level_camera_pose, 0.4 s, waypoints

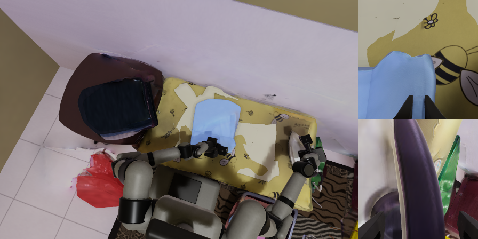R 684 1072 137, 43 83 35, 85 -50 16, 58. L 230 1093 159, 80 60 0, -19 25 -95, 9. Camera 1181, 0 96 28, 100 0 0
R671768284543583535585450516058 L558773290580560500481525405009

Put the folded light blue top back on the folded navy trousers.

L562739313582557508482539410000
